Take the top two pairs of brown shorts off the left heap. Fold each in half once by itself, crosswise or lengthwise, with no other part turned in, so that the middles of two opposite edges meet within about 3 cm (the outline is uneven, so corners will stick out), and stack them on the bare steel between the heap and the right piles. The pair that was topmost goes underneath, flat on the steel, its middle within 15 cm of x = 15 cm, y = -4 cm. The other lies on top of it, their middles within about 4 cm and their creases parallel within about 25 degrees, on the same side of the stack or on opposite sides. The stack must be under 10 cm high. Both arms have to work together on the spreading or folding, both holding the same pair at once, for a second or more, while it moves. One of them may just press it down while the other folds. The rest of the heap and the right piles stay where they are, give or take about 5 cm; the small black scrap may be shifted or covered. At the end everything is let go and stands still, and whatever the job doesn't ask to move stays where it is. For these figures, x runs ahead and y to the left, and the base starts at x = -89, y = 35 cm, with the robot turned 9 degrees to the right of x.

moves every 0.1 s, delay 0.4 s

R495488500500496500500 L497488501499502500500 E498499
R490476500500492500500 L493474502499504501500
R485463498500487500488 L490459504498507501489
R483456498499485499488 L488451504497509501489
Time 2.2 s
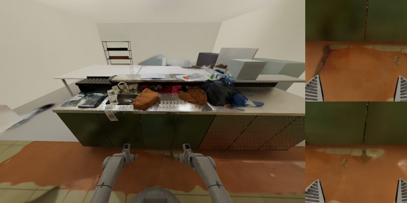C533 R567715350501587550600499500119e554608232 L448713350497587549600503502118e439608231 E500533

R481448498499482499485 L484442506497510502486
R478442501500480499491 L483438507501512501491
R489463503501488499500 L488460507499507502500
R486462503501487499490 L486459503495507504490e412442543
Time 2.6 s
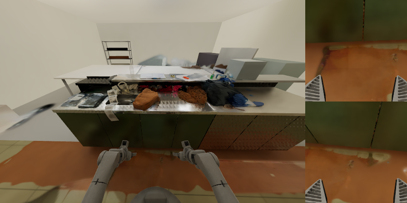C533 R561703351493587550599500513109e560609230 L445701350500589546600503494109e433607232 E500533

R474449500502480501489 L480442504493510505490e405420558
R486461503500487498495 L477445504494508505500e418424552
R490464504498488496491e582466558 L469427502493511506491e418405557
R484450504497483495490e582454574 L465412503492514507491e422388558
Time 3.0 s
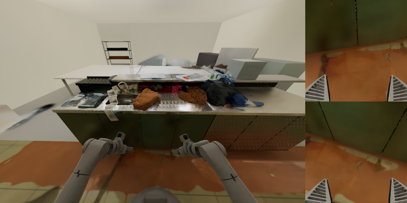C533 R553685351483587547594499535095e573608233 L443683353507588546598502482094e416601237 E500533

R479435506499477495487e578444583 L462403505493515507488e433377557
R478427508500474495492e568436587 L460399508493515508493e446371551
R477423513501472495488e552431589 L459400511494515508488e462370543
R479425524504474495491e531434582 L458403519497513508491e479380531
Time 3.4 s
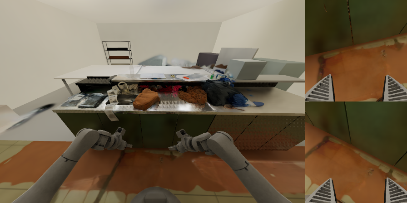C533 R541672350471585543585502552079e592603243 L445672354511590542596501472079e399586248 E500533

R470429529505476498486e510442573 L466409524500512506487e492396521
R463432529504476500490 L477412523500513504491e499405516
R460436530504477500488 L481408525500515503488e504406514
R456437527504477501492 L483399524499517502492e509405512
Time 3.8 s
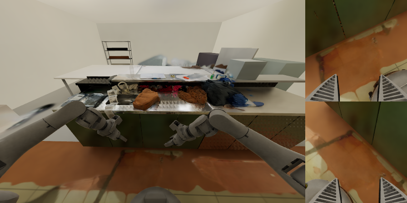C533 R527652348461588528563503578062e609586270 L440646352515595529588501452062e383552264 E500533

R456441524504478501489e482443548 L482392523498518502489e513403508
R458445523504479501492e478446542 L480386520497519503493e516408505
R463450523504482501491 L479386519498518503492e517414502
R467459517503484501495 L478390516498517504495e519420499
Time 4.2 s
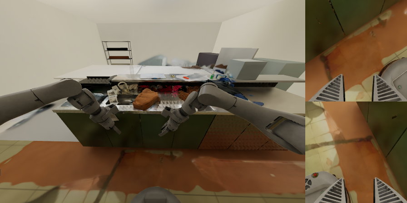C533 R512631353455588513532502595044e608565295 L435630355514596523580502441044e382527272 E500533

R476473511502489501500 L479405513499513504500e517433496
R483482508502493501500 L482424511500510504500e515447494
R492492503501496500500 L490449512503505502500e509468494
R497496501 L499475511504501500500
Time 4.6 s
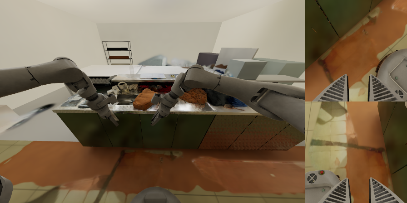C533 R496613359452588501504501600030e600548310 L435613359518597516570499429031e385510276 E500533

L501495503
hold
B505499501
B510497501
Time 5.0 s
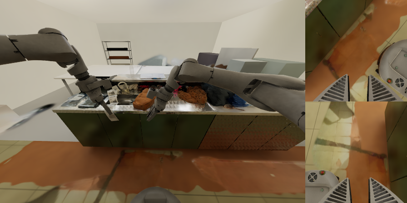C533 R490607361451587499495499600029e595543314 L430591362516598513563500422030e389495276 E500533

B514496500
B518495500
B520494500
B521494499
B521494499
B521494500
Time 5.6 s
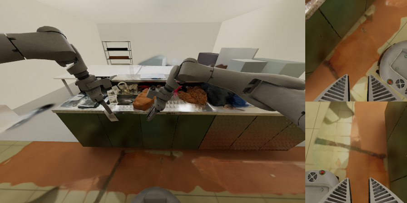C533 R490607362451587499495499600029e595542314 L430591362516598514563500422030e390494276 E500533

B521493500
B521493499
B521493499
B521493500
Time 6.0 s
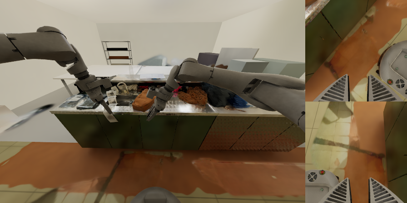C533 R491608361451587499495499600029e595543313 L431592362516598513562500422030e390495275 E500533

B521494500
B521494499
B521494499
B521494499
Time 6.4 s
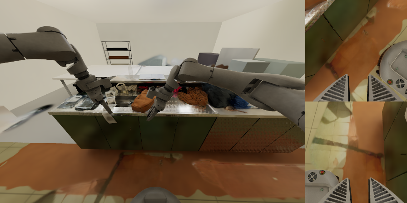C533 R491604358451587499497499600029e594540309 L430588360517598513561500421030e388492274 E500533

B521493499
B521493499
B521493499
B521493499
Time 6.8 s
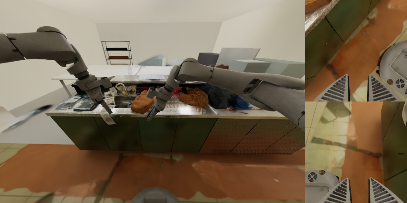C533 R491607360451587499496499600029e595543312 L431591362516598513562500422030e390495275 E500533

B521494500
B521494500
B521494499
B521494499
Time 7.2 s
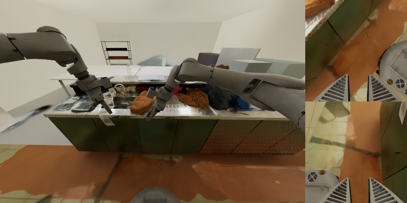C533 R492607361451587499497499600029e595542312 L431591363517598513561500421030e389494277 E500533

B522493499
B522493499
B522493499
B521493499
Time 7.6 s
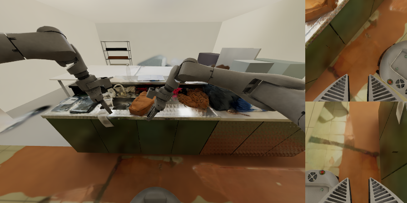C533 R491607362451587499495499600029e595543314 L431591363516598513562500422030e390495277 E500533

B521494499
B521494499
B521494499
B521494499
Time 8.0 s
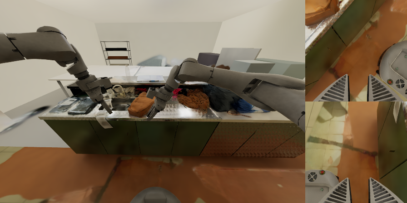C533 R490607361451587498495499600029e595543313 L430592361516598514563500422030e390495275 E500533

B521493499
B521493499
B521493499
B521493499
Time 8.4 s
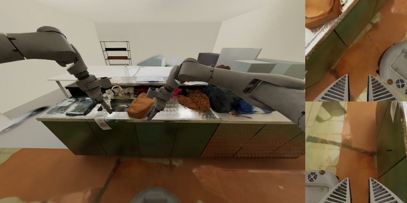C533 R492611363451587499495499600029e597546316 L432595364516598514563500422030e391498277 E500533

B521494499
B521494499
B521494499
B521494499
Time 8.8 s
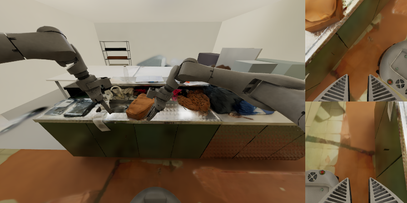C532 R491606362451587500497499600029e594542312 L430590364517598513561500421030e388494278 E500533

B521493499
B521493500
B521493499
B521493499
